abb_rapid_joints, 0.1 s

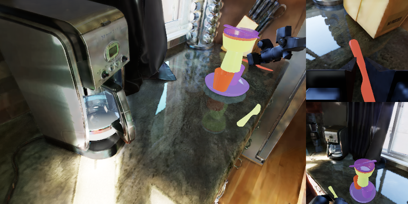R joints -59 143 121 -22 -21 -19, 388 -519 14, 66 -39 -64, -51 -86 1, 14. Camera 188 545 427, 52 -60 -60, -75 -66 2
MoveAbsJ [-58.7,142.6,121.2,-22.3,-21.0,-19.3], vmax, fine, tool0;
g_MoveTo 14.4;

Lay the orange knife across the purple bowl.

MoveAbsJ [-58.7,142.3,122.0,-23.4,-21.0,-19.3], vmax, fine, tool0;
g_MoveTo 9.2;
